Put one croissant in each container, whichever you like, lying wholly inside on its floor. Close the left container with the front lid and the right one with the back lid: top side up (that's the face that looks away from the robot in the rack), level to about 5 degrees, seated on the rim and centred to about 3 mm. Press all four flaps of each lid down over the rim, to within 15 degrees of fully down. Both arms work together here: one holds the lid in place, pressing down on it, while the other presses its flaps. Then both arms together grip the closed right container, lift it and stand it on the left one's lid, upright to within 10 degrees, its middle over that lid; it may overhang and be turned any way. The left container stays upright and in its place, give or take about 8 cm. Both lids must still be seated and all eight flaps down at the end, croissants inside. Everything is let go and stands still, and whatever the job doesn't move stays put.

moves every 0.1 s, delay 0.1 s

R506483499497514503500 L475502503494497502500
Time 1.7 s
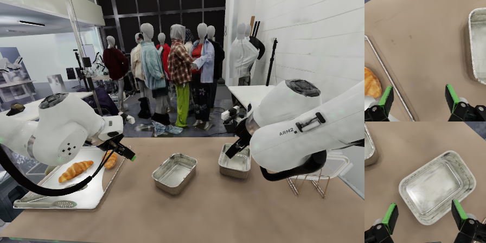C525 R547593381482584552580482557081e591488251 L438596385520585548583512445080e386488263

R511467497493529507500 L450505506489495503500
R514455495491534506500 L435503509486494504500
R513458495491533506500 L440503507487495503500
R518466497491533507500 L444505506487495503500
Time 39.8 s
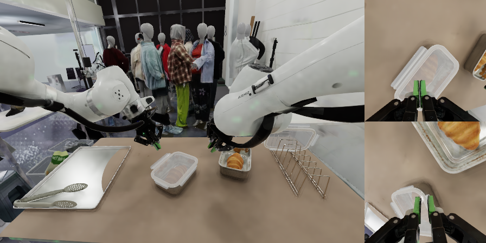C525 R518592381469589534553545429010e585488266 L469592391541591506590459514000e398491285

R437521491507480504492 L497524506502497488500
R437520490506481503500 L501518502502498492500
R450515494504485502495 L503506499501499496500
R465510497503490502500 L501502498
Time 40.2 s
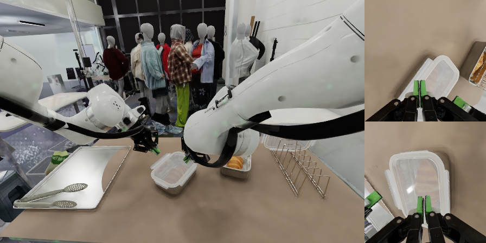C525 R493601376457585531568553449002e578490275 L469600393552585510583447516000e398492288

R486504501502495501500
R495501500
hold
hold
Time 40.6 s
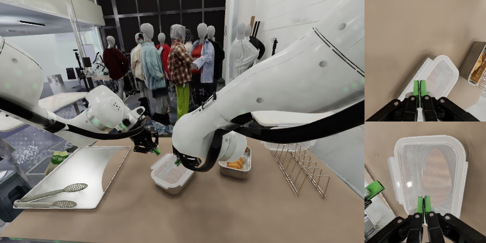C525 R490602376455584531570554453000e575492279 L469600393552585510583447516000e398492288

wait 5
R495505505
R491511509
R492514509
R496512504
R500506499 L500504500
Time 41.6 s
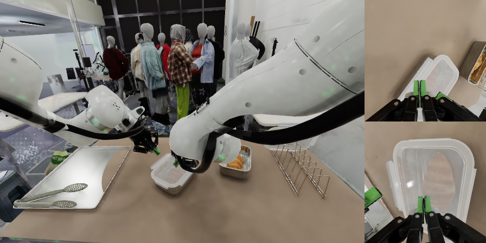C525 R488606379455584530570554453000e573494282 L469600393552585510583447516000e398492288

R500505499 L500508501
R501506500 L500521501
R500507501 L501531502
R500507500 L504529500
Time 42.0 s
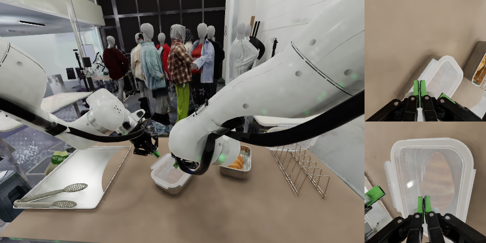C525 R488607379455584531570555453000e573494283 L468607392552585509583447516000e399493291

R500506500 L506519499
R500506500 L508508497
R500506500 L508507496
R500506500 L509506495
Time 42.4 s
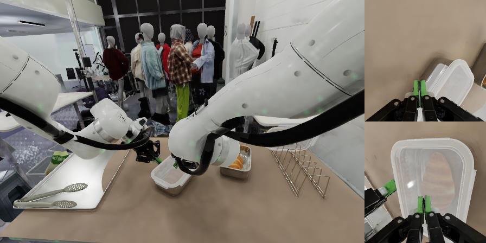C525 R488607379455584531569555453000e573494283 L470612392552585510583447516000e400494294

R500506500 L510506494
R500506500 L505502498
R500506500 L496497505
R513484495499501500500 L492476507
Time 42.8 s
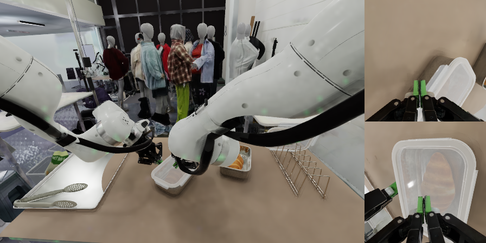C525 R488607379455584531569555453000e575493280 L471613391552585510583447516000e400494293

R526461491498503500500 L491458506
R548454495497508499514 L497455501
R558467502495512498505 L499467498
R563485512495515497508 L505480492499501505500
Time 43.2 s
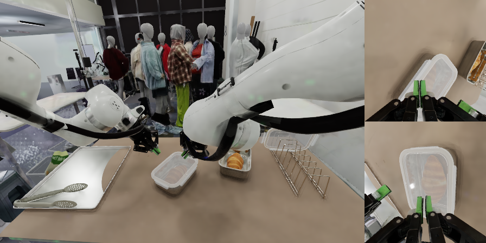C525 R504592378459585532564552444011e582489269 L469597392552585510583447516000e397491286

R559483513495515497500 L510480487499502509500
R559478509495514497509 L515481480499503512500
R561479509495514497505 L515487479498503512500
R560480511495514498509 L513492479498503512500
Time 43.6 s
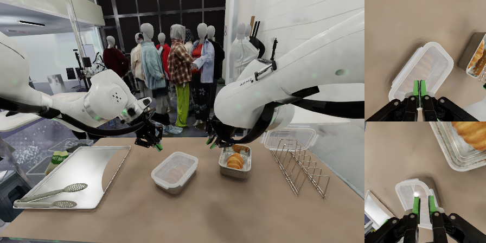C525 R530584384469589534552546428016e588488260 L474590384540592506591460513000e397490281

R559480512495515498505 L514490479498503512500
R559478511495515498508 L515488478498503513500
R559479511495514498500 L516488478498503513500
R559480511495514498510 L512491485499502510500
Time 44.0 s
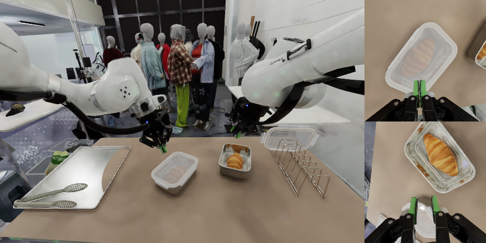C525 R555575389479592534536540415025e590488255 L480585375523597502597477509000e398490279

R559480512495515498505 L509495489499502506500
R559482512495516497510 L504499497
R560485512494516498505 L503500500
R561491513494517498505 L501501501
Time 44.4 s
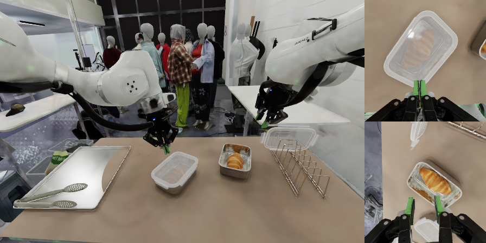C525 R580568393490594531516532407035e591488256 L482584372518598501598482507000e399490279

R562495514493518498500 L501501501
R562501514493519497500
R562504514493520497500
R548504512495516497500
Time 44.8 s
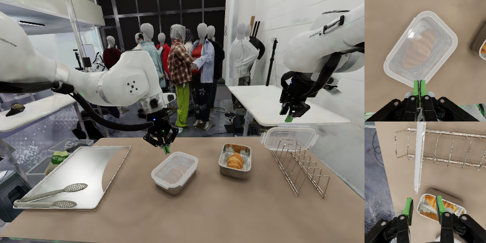C525 R607568398501597523489523403036e592488264 L482584372518598501598482507000e399490279

R532502508496511498500
R511499504498505500500
R504500501
hold
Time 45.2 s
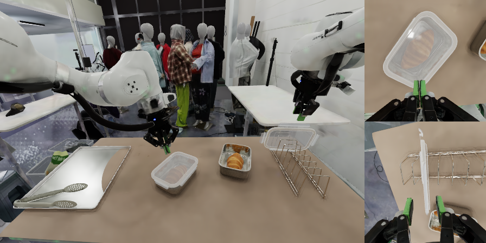C525 R616568400504598520480520404036e594488270 L482584372518598501598482507000e399490280

hold
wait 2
R499516503502500499493 L523498514500501493500
R499531505504500499493 L545497528500503485500
R500535505504500499493 L558500536500504480500
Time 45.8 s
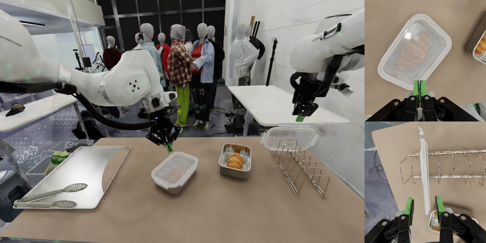C525 R615574401504597522480522405028e594489271 L491583377527596501596473505000e402492284

R501525504503500499500 L555503535500505479500
R501508503 L554503532500505477500
R501503501 L554506532500505475500
R500501501500501500474 L541508527500504479500
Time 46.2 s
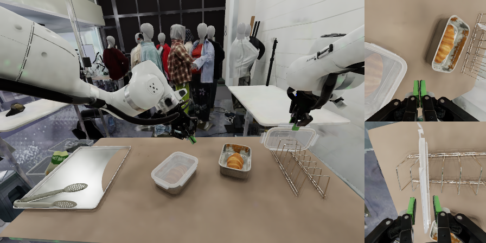C525 R615580402505597524481525405026e594489272 L513586392556583499583444499000e408498299

R500501501500501500474 L531505518500503484500
R500501501500500500476 L514498506500502492500
R500500501500500500485 L504496502
R500496499500500500494 L498498499
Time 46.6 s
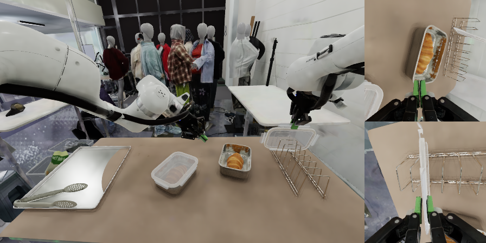C525 R615581402505597524480525405006e594489272 L521588397567574497574433497000e410504308

R500492498500500500494 L499498499
R499474494500500500495 L499499498
R498460490
R497452487
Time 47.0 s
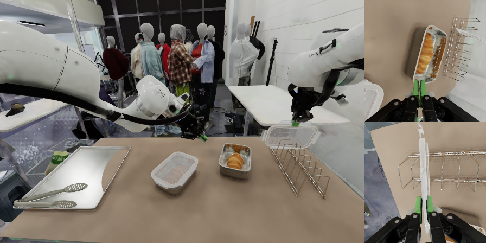C525 R615572401505597525480525405006e594488268 L521587396567574497574433497000e410504308

R497455487
R491461490501496501495
R485463491502492501495
R471482494505483503495
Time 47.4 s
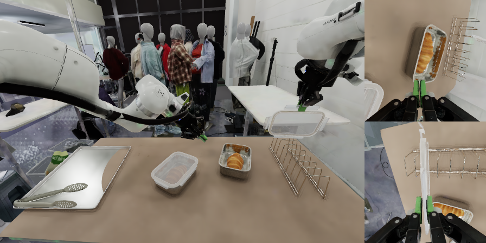C525 R611554396503596527485527405006e593488260 L521587396567574497574433497000e410503308

R462500498507475504495
R457513501509473506495
R459511500509474505495
R458508499509473505495
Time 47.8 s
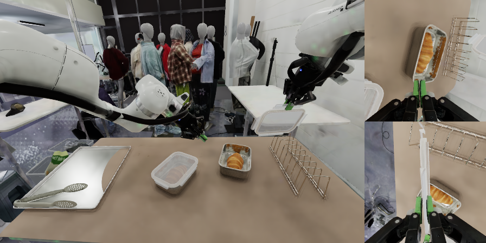C525 R594556396485593535520537409006e593488255 L521587396567574497574433497000e410503308

R458509500509473505495
R458512501509473506495
R458512501509474506495
R458513501509474506495
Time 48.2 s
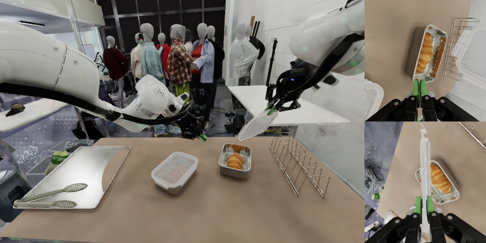C525 R576560395465586536550550429006e595488254 L521587396567574497574433497000e410503308

R458514502509473505495
R458514502509473505495
R458514502508473505495
R468510502506480505495
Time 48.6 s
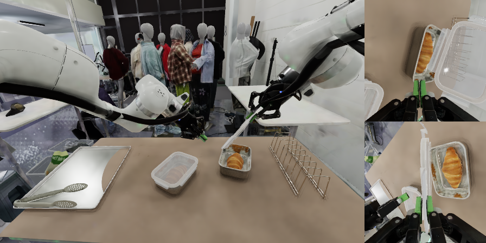C525 R559567395446579528569561460006e596488260 L521587396567574497574433497000e410503308

R478506502504486504495
R491501501503493502495
R497499500
R501499501
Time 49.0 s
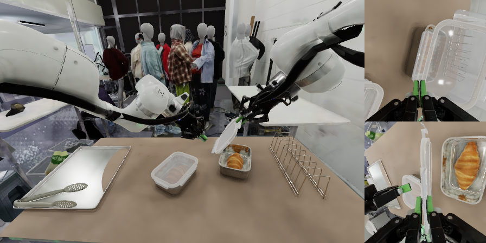C525 R553569395440577524571564471006e595488264 L521587396567574497574433497000e410503308

hold
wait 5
R501514499
R501529498
R510535495501501499494
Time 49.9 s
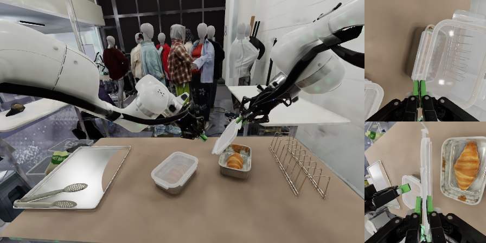C525 R553574395440576524571565471006e595488265 L521587396567574497574433497000e410503308

R518529493
R524521490
R525522488
R521526490
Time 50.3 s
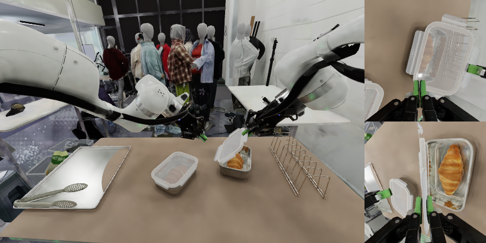C525 R562585391441577525571564471006e596488266 L521587396567574497574433497000e410503308

R519529492
R515533495
R513535496
R507530497 L521507499
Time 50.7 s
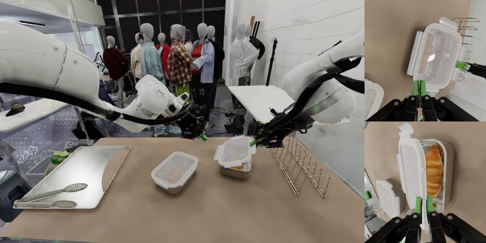C525 R568597388441577525571564471006e596488269 L521587396567574497574433497000e411505309

R505525498 L542514498
R503519499 L558519499
R503518499 L555519502
R502512500 L537512503
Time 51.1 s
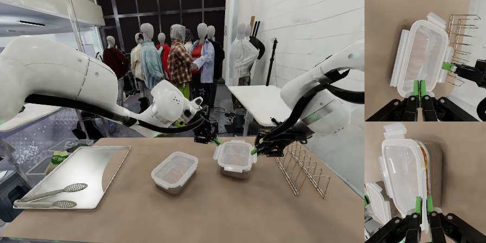C525 R570605388441576525571565471006e594489274 L540593394568574497574432497000e418511313

R501505500 L526508503
L512504502
L505502502
L500501502
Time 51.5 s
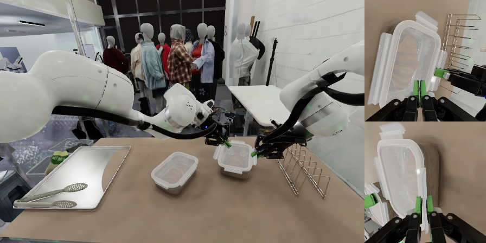C525 R570606388441576525571565471006e594489275 L547595394567574497574432497000e423516316

hold
hold
hold
hold
hold
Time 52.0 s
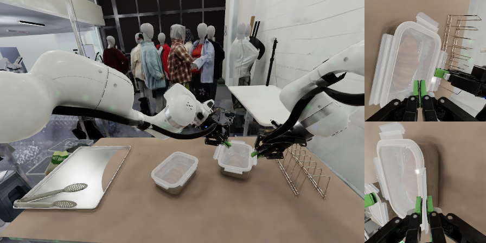C525 R570606388441577525571564471006e594489275 L546595395567574497574433497000e423517316

hold
hold
L513512501
L527524501
L523525501
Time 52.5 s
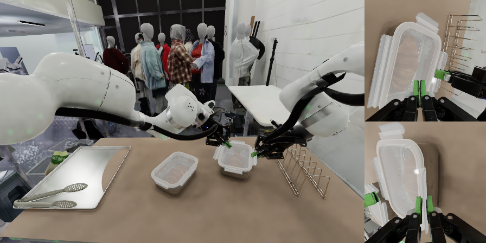C525 R570606388441577525571564471006e594489275 L551600395567574497574433497000e425519317

L508516502
L494503502
L496503499
R500500500500500500540 L501506497
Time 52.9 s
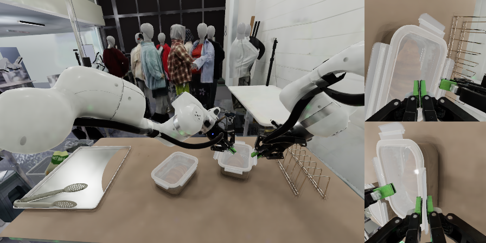C525 R570606388441577525571564471006e594489275 L553605395567575497574433497000e429524319

R500500500500500500540 L501506499
R499498500500500500539 L500507499
R499497500500500501530 L500510499
R501495500500500501522 L499508499
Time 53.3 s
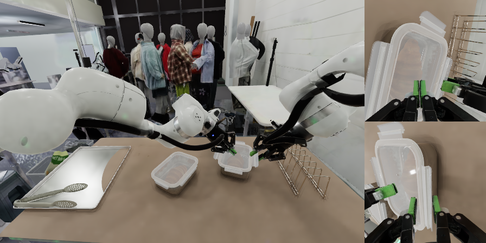C525 R570606388441577525571564471032e594489275 L553605395567574498574433497000e429524319

R503496499500500500514 L499508499
R507490497500500500506 L499508499
R509486495 L499508499
R511487495498500496460 L499508499
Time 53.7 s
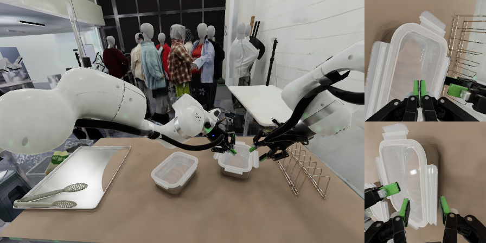C525 R572603387441576525571564471046e595489273 L553606395567574498574433497000e429524319

R510493496496500492460 L499508499
R501501500495500490460 L499508499
R495503502496500491466 L499508499
R497510502497500495474 L498508499
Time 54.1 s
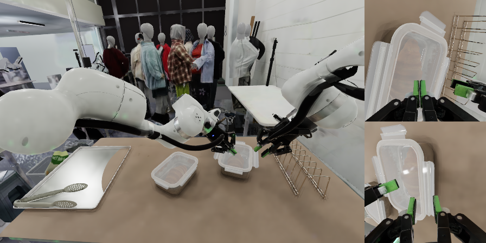C525 R574601387450584521578554468018e595489271 L553606395567574498574433497000e429524319

R500514501499501498483 L498508499
R503521501500501500491 L498508499
R500524501 L498508499
R496522502 L498508499
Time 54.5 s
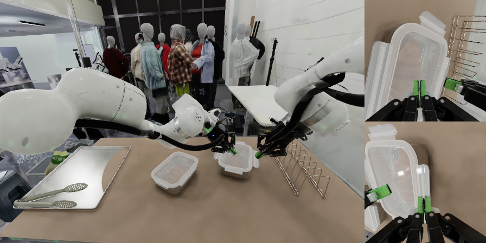C525 R573608387451585520578553467000e594489274 L553606395567574498574433497000e429524319

R495518503 L498508499
R493512503 L498508499
R490510503 L499508498
R489507503 L499508497
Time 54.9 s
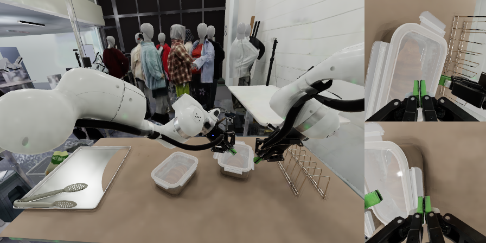C525 R572613388452585520578553467000e592490278 L553605396567574498574433497000e429524319

R490504504 L499508497
R497498502 L500508497
R501494500 L500508497
R505474498 L500508496
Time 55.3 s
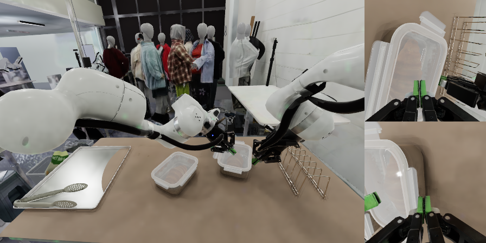C525 R571614388452585520579552467000e592490278 L553606396567574498574433497000e429524319

R507456496 L500508496
R500466519 L500508496
R493491544 L499508497
R486510564 L499508497
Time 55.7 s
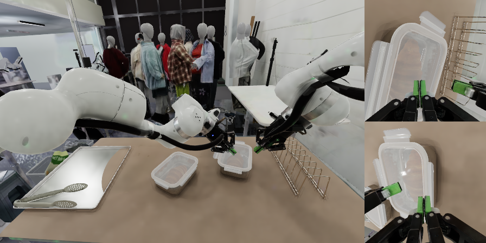C525 R571601395451585521578553467000e593490276 L553606396567574498574432497000e429524319

R485505564 L499508497
R488492558 L499508497
R490494557 L499508497
R493516535 L499508497
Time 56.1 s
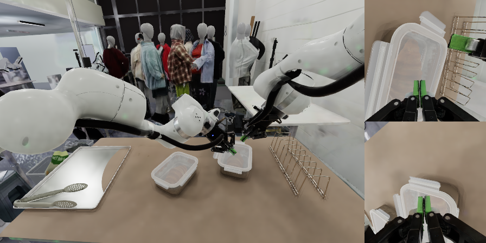C525 R566601420452585521579553467000e587497296 L553606396567574498574432497000e429524319

R497531512 L499508497
R501528493 L499508497
R499516494 L499508497
R496510493 L499508497
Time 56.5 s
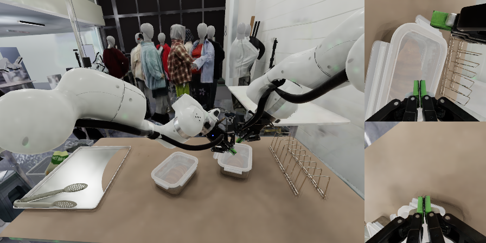C525 R565611422452585520578553467000e585502303 L553605396568574498574432497000e429524319

R496509492 L499508497
R496508490 L499508497
R496506491 L499508497
R499499498 L499508497
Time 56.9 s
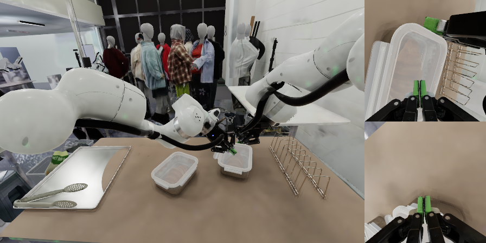C525 R564613420452585521579552467000e584501303 L553605396568574498574432497000e429524319

R500497502 L499508498
R502477505 L490493498
R504459508 L481478499
R498467485501499504500 L468479509500501506500
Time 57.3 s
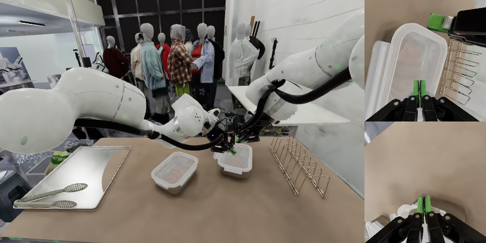C525 R564604422451585521578553467000e585499299 L551603396567574498574433497000e427523319

R491491461502499506500 L463489518500501510500
R488510448503500507500 L464505525500500513500
R487503453504501507500 L468504525500500512500
R487497455504501508500 L482499513500500507500
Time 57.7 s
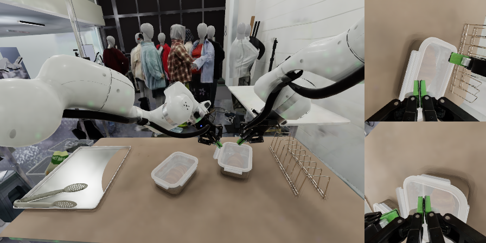C525 R559602405443579523573561470000e589493287 L536601405555584498584445496000e424519318

R489501454504501507500 L494498503
R493502472502500504500 L502501497
R498501492
R501501505
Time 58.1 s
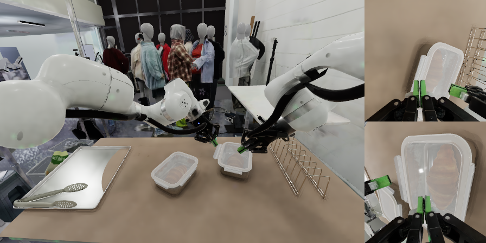C525 R557601394438574526568567472000e591490277 L534600406553585499585447496000e424519318

R501503501
hold
hold
hold
